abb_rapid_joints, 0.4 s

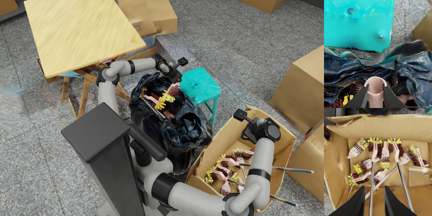R joints -107 69 -82 -99 36 15 -83, 394 -196 801, 1 33 -94, 99 9 4, 20. L joints -104 56 -98 -81 110 39 -1, 497 289 713, 55 -14 -82, -18 -98 5, 12. Camera -227 -322 1695, 42 43 -80, 72 -69 0
T_ROB_R: MoveAbsJ [-107.3,68.6,-81.5,-98.5,35.7,15.3,-82.6], vmax, fine, tool0;
T_ROB_R: g_MoveTo 20.0;
T_ROB_L: MoveAbsJ [-103.8,55.7,-97.5,-81.0,110.4,39.1,-1.5], vmax, fine, tool0;
T_ROB_L: g_MoveTo 12.5;

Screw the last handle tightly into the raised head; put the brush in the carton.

T_ROB_R: MoveAbsJ [-107.1,68.6,-81.7,-98.5,35.7,15.3,-82.6], vmax, fine, tool0;
T_ROB_R: g_MoveTo 19.9;
T_ROB_L: MoveAbsJ [-105.0,51.9,-96.6,-78.1,93.8,33.4,-16.5], vmax, fine, tool0;
T_ROB_L: g_MoveTo 0.0;
